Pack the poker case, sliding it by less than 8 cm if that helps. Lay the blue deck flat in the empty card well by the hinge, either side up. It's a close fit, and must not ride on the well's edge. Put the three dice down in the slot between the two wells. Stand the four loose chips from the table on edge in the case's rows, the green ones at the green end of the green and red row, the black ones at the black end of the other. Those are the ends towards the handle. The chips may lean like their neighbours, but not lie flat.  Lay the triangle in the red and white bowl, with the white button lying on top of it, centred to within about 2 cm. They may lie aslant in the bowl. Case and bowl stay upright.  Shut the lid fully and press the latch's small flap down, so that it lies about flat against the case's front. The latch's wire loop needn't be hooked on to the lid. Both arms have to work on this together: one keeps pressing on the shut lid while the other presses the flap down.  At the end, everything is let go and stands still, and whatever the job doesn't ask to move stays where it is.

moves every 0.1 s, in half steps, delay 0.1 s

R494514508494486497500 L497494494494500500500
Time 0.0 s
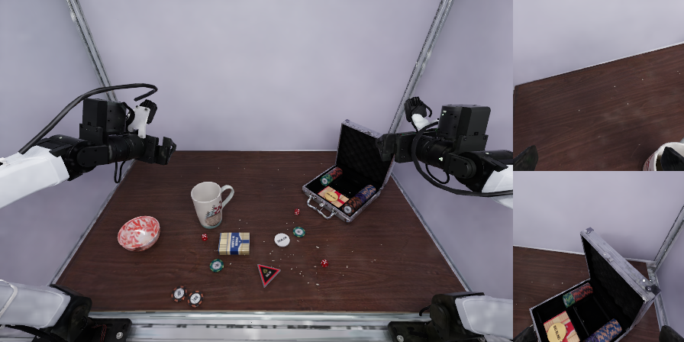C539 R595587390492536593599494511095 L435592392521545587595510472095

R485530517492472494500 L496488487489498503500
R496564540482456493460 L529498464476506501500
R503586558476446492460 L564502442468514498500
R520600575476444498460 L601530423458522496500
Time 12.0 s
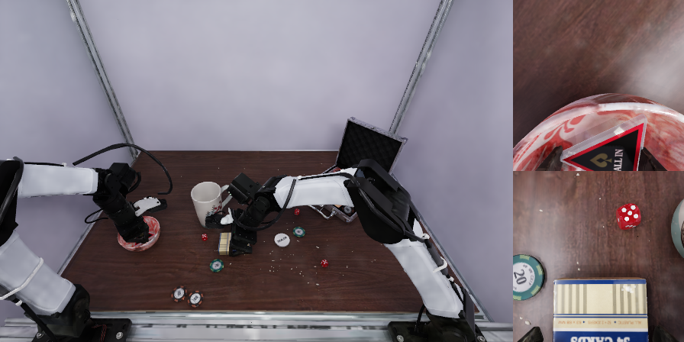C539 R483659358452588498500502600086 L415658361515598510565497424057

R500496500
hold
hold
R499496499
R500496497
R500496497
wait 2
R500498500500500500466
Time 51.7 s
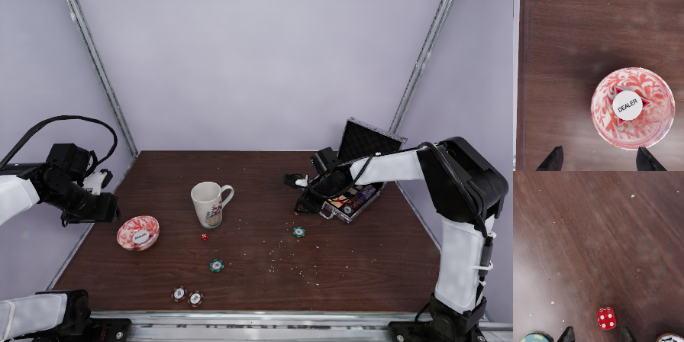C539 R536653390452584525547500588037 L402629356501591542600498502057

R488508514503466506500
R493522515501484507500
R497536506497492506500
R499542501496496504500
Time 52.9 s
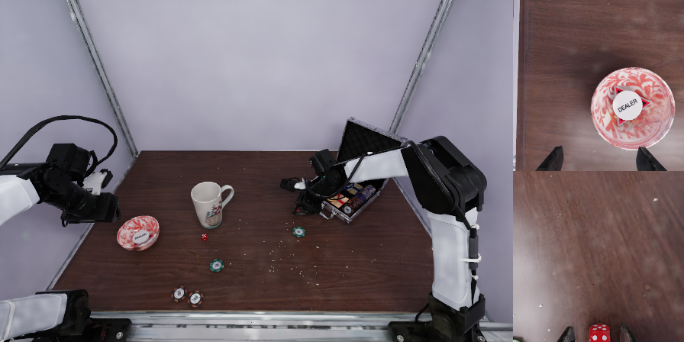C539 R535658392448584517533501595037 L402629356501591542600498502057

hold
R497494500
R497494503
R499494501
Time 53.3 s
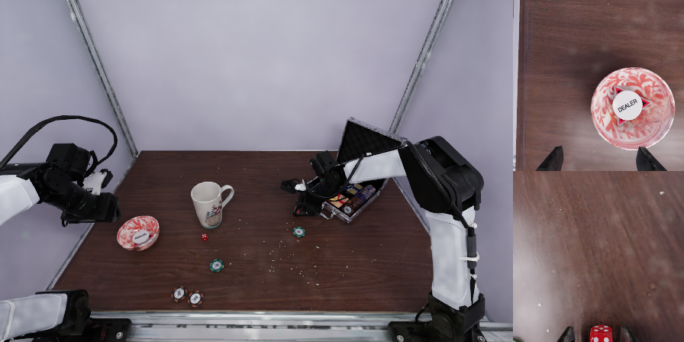C539 R536660391447583515532503595037 L402629356501591542600498502057

R500494503
R500494503
R500494503
R500494503
R500496503
R500496503
R500496503
R500496503
R500496503
R500496503
R500496503
R500496503
R500496503
R500496503501500501470
R500496503501500501470
R500496503501500501481
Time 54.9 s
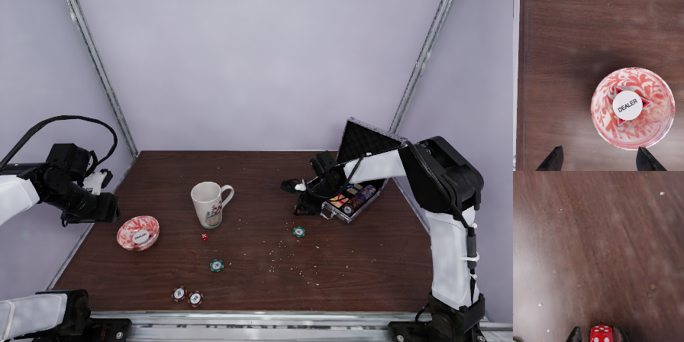C539 R536660391447583515532503595021 L402629356501591542600498502057

R499496501501500501493
R499496501501500501493
R497496500501500501494
R497496500
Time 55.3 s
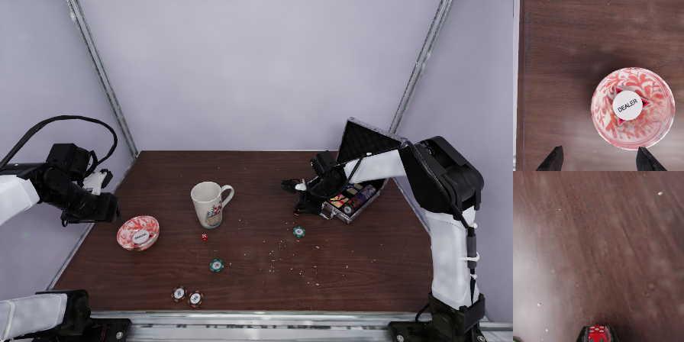C539 R536660391447583516532503595014 L402629356501591542600498502057

hold
hold
hold
R503484492496500498490
R507468485492500494490
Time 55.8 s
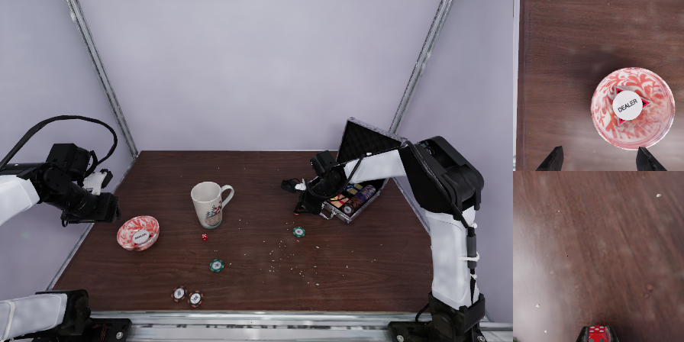C539 R536659392447583516532502595014 L402629356501591542600498502057

R532434502493512496490
R556406524496522498490
R599406560500542500490
R634422588503558500490
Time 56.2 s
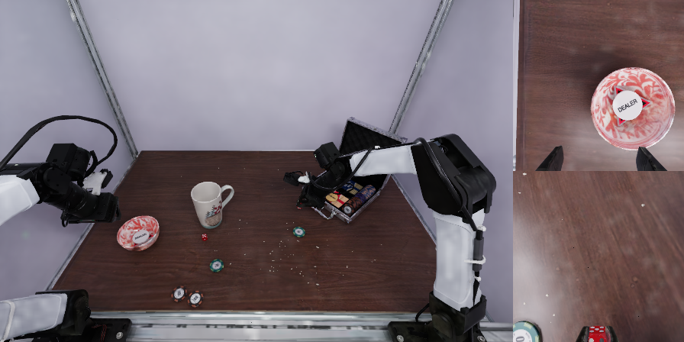C539 R539650394447583519536502593014 L402629356501591542600498502057

R658460598500566500490
R665488600499570499490
R647516587499562499490
R624530581501554499490
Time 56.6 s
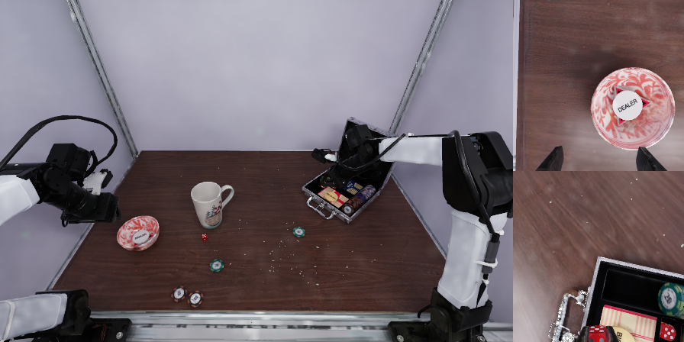C539 R562641408453581537562500579014 L402629356501591542600498502057

R581544556500536497490
R552562534494520497490
R534566515490512496490
R530562505489508497490
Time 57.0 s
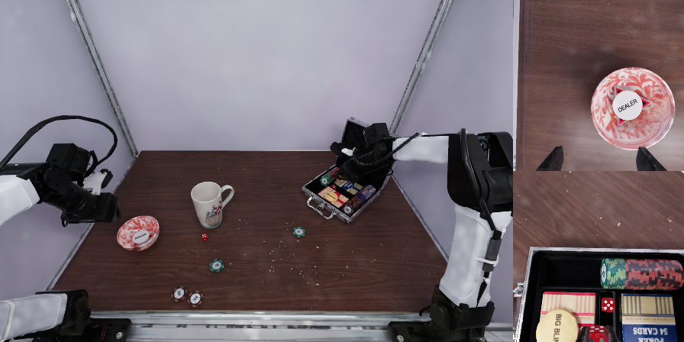C539 R575642416460579546574498567014 L402629356501591542600498502057

R523550500490506496490
R520544500492506497490
R511544497492504497490
R507544496492504497490
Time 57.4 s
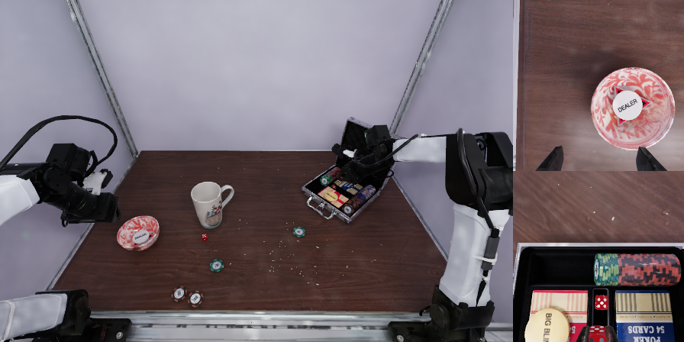C539 R578643417460579546575499566014 L402629356501591542600498502057

R506544494490504496490
R507544493489502497490
R507542493489502497490
R507530493492502497490
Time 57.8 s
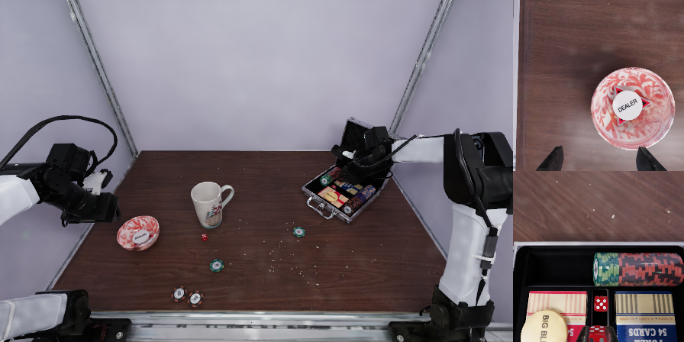C539 R578646417461580545575500566014 L402629356501591542600498502057

R506514494
R506502497
R504500496
R503498497
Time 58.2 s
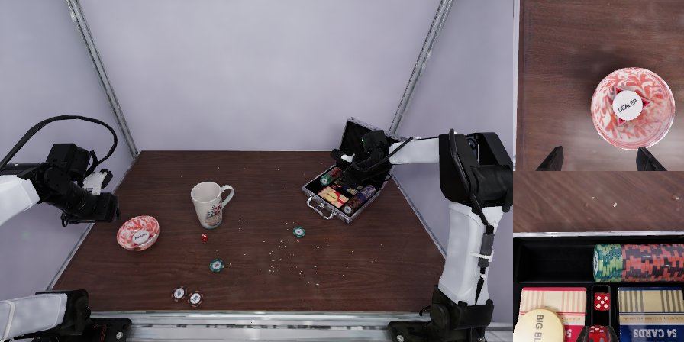C539 R578649417462582543575501566014 L402629356501591542600498502057

R503498497
R500496497
R499496499
R499496499
R499496499
R499496499
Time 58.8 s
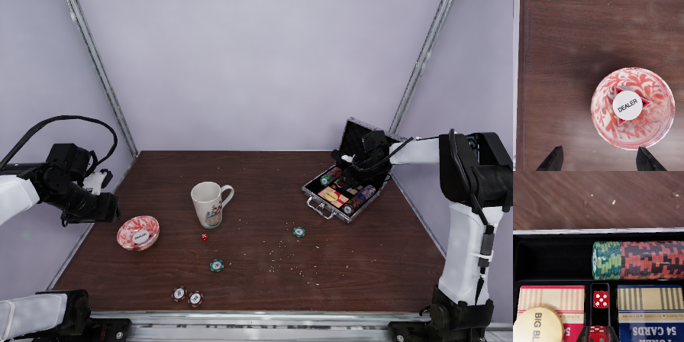C539 R579649417462582543576501565014 L402629356501591542600498502057

R499494501
R499494501
R499494501
R499494501
R499494501
R499494501
R499494501
R500502506503500500490
R504512510506500500490
R504520510
R503526509
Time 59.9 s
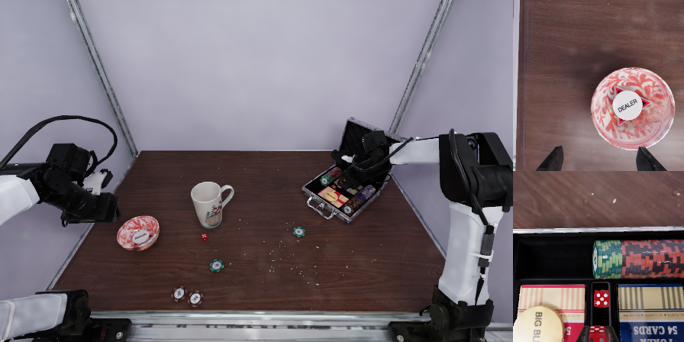C539 R579650416462582543576501565014 L402629356501591542600498502057

R503532506503500500490
R503536506500500500490
R504534504
R504530504
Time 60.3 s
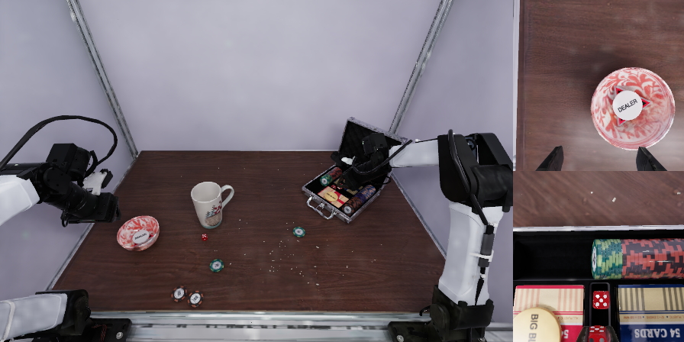C539 R579651417462581544576500565014 L402629356501591542600498502057

R503532503
R504532502
R501532501
R503532500
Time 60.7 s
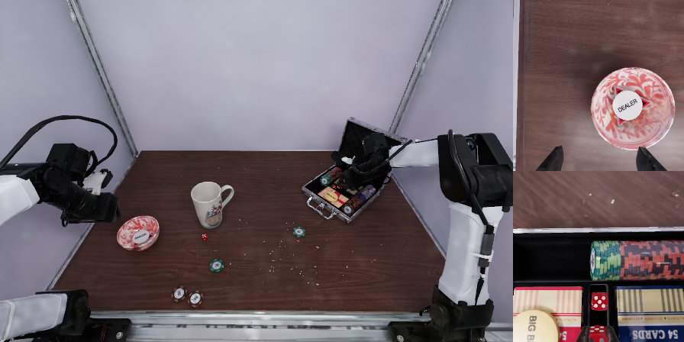C539 R579651417462581545576499565014 L402629356501591542600498502057

R503528500
R501518499
R500506500
hold
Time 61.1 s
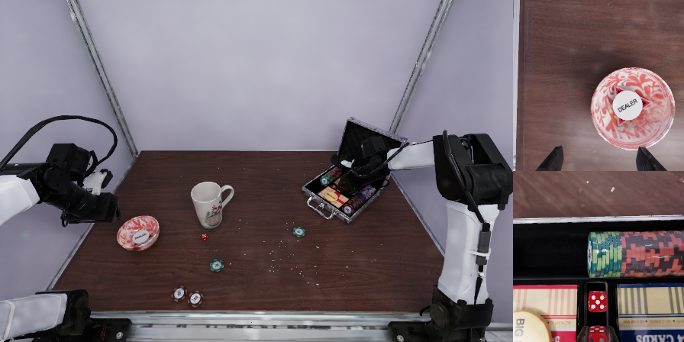C539 R579655417462582543576500565014 L402629356501591542600498502057

R499496501
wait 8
R499498501500500500514
R499498501500500500512
R499498501500500500510
hold
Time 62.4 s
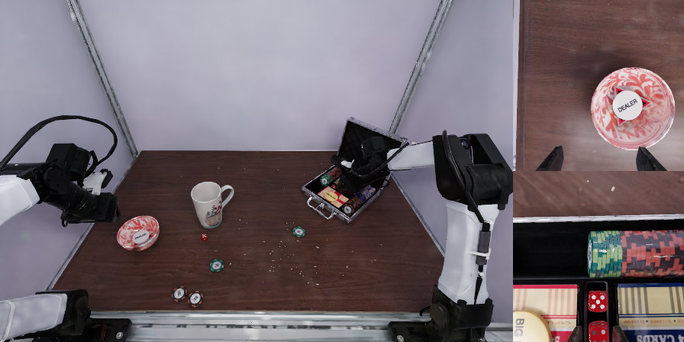C539 R579655417462582543576500565026 L402629356501591542600498502057

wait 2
R503482494496502498500
R507466487493506498500
R479438475494512494500
R451410469499520490500
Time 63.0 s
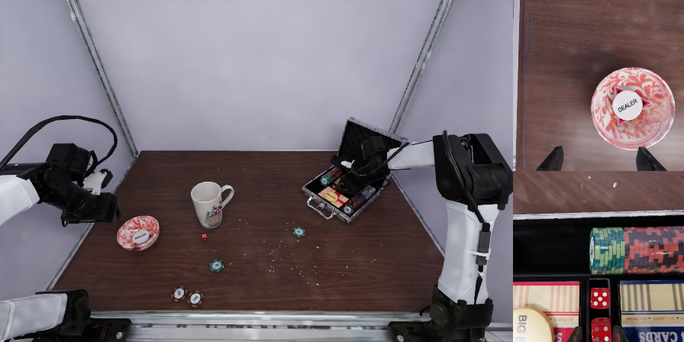C539 R579655416463583541576502565026 L402629356501591542600498502057

R405400455509526486500
R361406442514528486500
R343438426516530490500
R350472419513534490500
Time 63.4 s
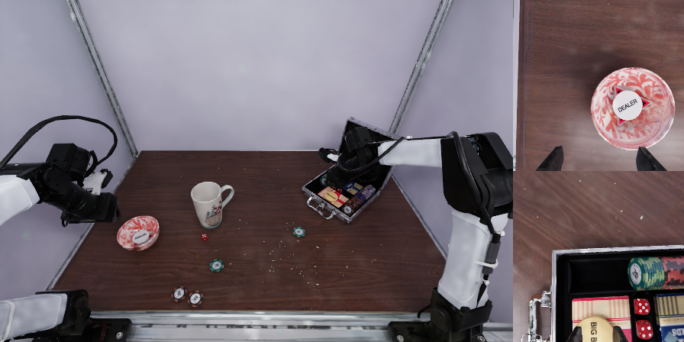C539 R562643409469583546578495562026 L402629356501591542600498502057

R362490425516536493500
R363486432521538499500
R360484435527538505500
R359488436528538509500
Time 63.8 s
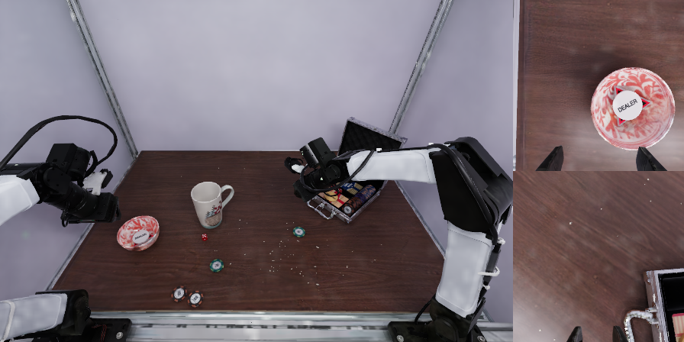C539 R537642396474583550580489559026 L402629356501591542600498502057

R356498439529538513505
R350500444529536516505
R346494448533534523505
R343488448535534530500
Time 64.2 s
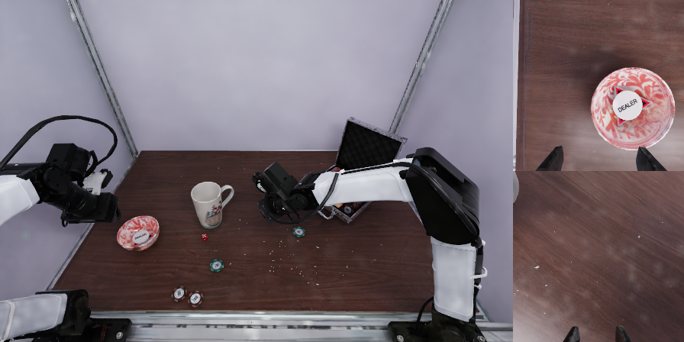C539 R508644379475576560584485553030 L402629356501591542600498502057

R341488447535532536500
R339492444533530540500
R348500446530526540500
R360506446527524540500
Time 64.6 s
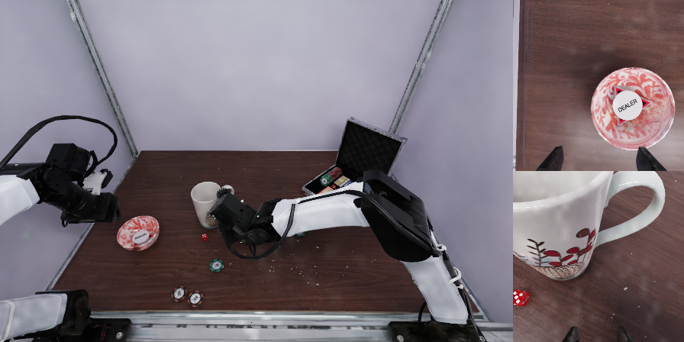C539 R480647366469564570587490548031 L402629356501591542600498502057

R398512462521518530500
R431514477515516522500
R470502498511514514500
R490488510510514510500
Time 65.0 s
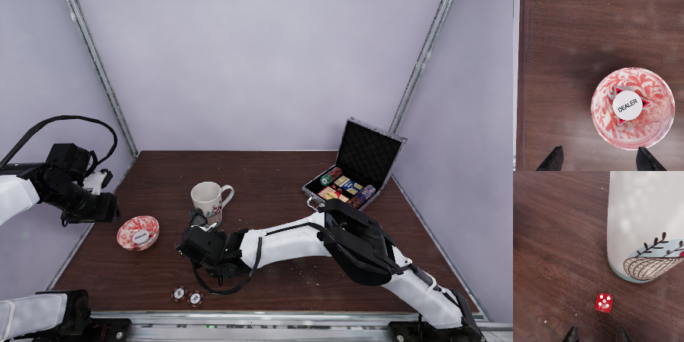C539 R462653356463556574588497547031 L402629356501591542600498502057

R502478517510514510500
R502476517510514510500
R504480516508514509500
R505480514507514507500
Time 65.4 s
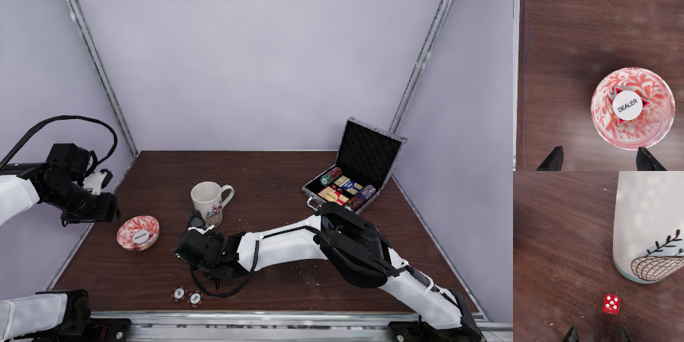C539 R461653357463555575589498546031 L402629356501591542600498502057

R505484514507512507500
R504490510504508504500
R506498506
R504502502
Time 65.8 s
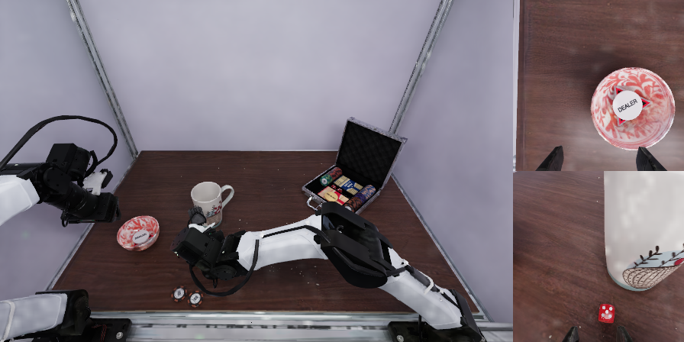C539 R462651358465551578591500541031 L402629356501591542600498502057

R501504499
R500504497
R500506497
R501506499
R500504500
R501506499
R500504497
R500506497
R500504497
R501504499
R501504499
R501504499
R500504497
R500504497
R500504497
R493504518500496500500
R485504539500494500500
R482514545501494501500
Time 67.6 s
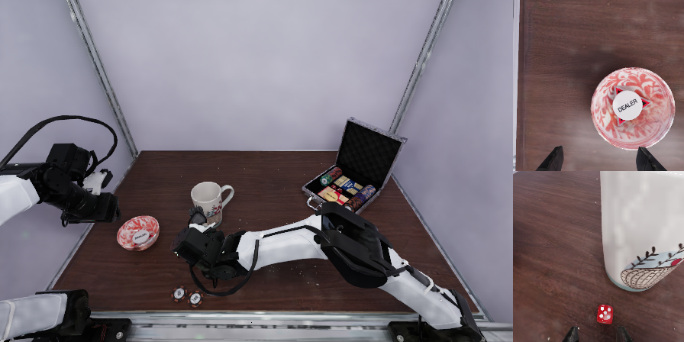C539 R462651359465551578591499541031 L402629356501591542600498502057

R481518549501496504500
R485524531501496504500
R487526512501496504500
R484510504503496506500
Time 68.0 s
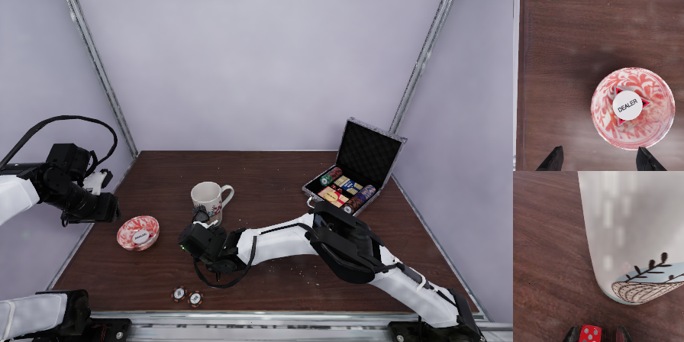C539 R462658365466553578591498541031 L402629356501591542600498502057

R486498503503498506500
R487492501
R489490500
R490490501
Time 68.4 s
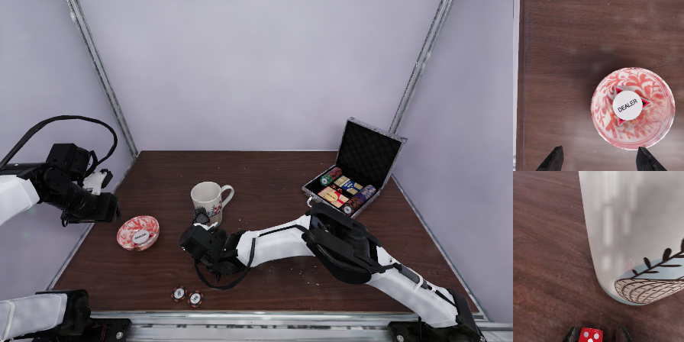C539 R462660366466553578591498541031 L402629356501591542600498502057

R490490501
R491490503
R493492501
R493492501
R494492500
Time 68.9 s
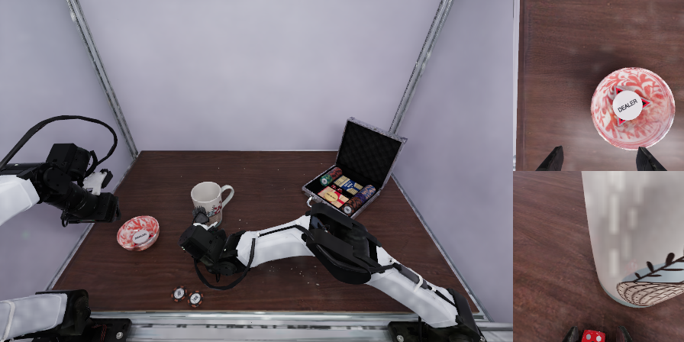C539 R461659366465552578591499542031 L402629356501591542600498502057

R496494501
hold
hold
hold
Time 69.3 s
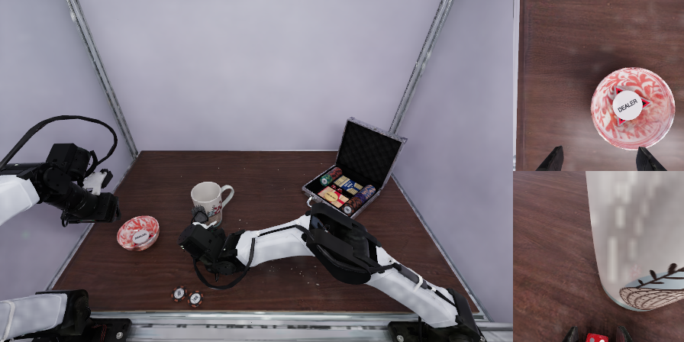C539 R461658366464551578591499542031 L402629356501591542600498502057

R500500500500500500476
R500500500500500500476
R500500500500500500484
R500500500500500500492
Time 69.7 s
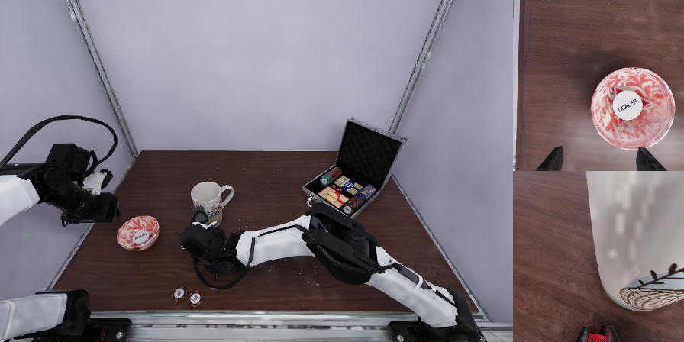C539 R461658366464551578591499542016 L402629356501591542600498502057

R500500500500500500492
R500500500500500500492
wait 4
R504486499499500496490
R509470497497500494490
R527432485496498490490
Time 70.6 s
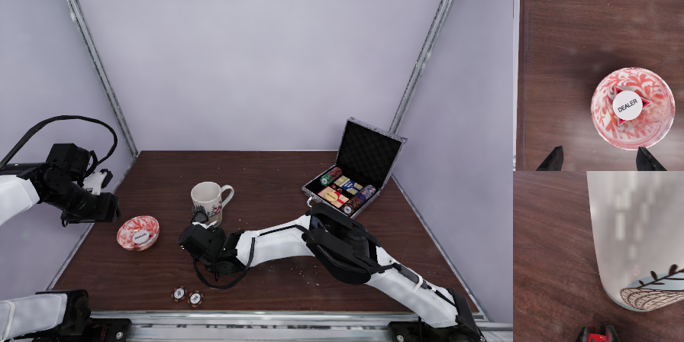C539 R461658366464551578591499542016 L402629356501591542600498502057

R549394473495498489490
R588360468492494483490
R621334467489492477490
R649348479485488476490
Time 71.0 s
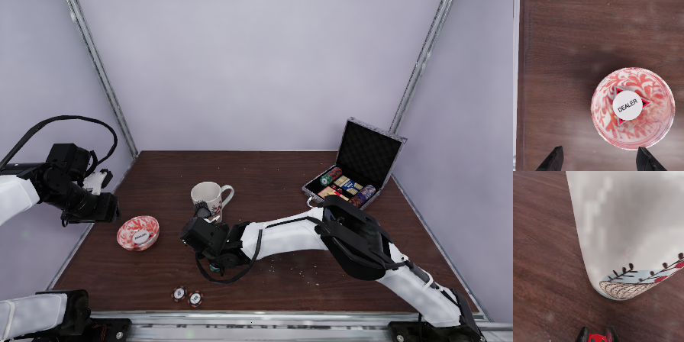C539 R467649363467557576590494543016 L402629356501591542600498502057

R669380491482486473490
R689434507480486467490
R698470519477484464490
R695490521475480468490
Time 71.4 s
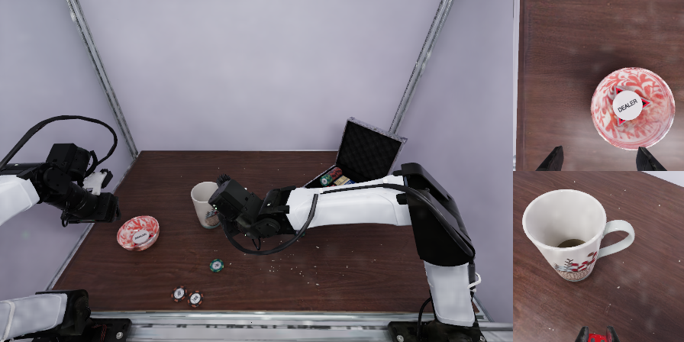C539 R489628363468564570587490549016 L402629356501591542600498502057

R689494518475476474490
R683498521476474481490
R678502524478472485490
R672512529480470491490
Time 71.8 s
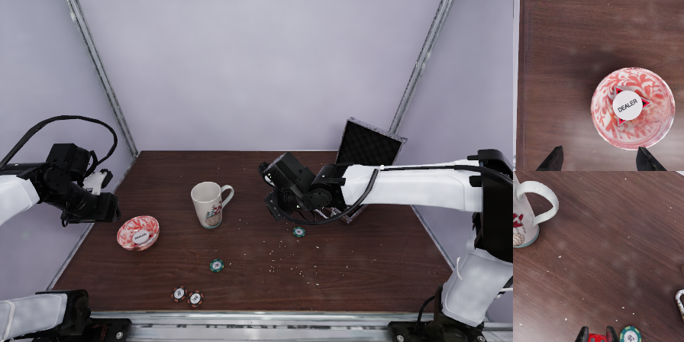C539 R518625371472574561583487554016 L402629356501591542600498502057

R668522531480468494490
R660530537483468500490
R652534543486468503490
R640540554490470507490
